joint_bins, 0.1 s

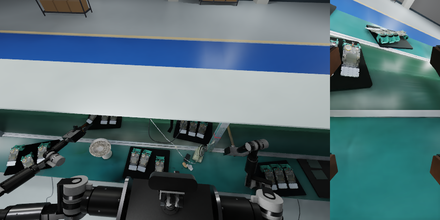R joints 132 -65 -87 -114 37 143 15, 397 -471 102, 20 2 -98, -1 -100 -2, 74. L joints 46 -12 -22 -121 -86 -11 -29, 481 643 285, 91 -36 -21, -23 -85 47, 74. Camera -65 22 1195, 63 4 -78, 7 -100 1

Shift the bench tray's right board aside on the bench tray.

128 128 128 128 128 128 128 255 128 128 128 128 128 128 128 255
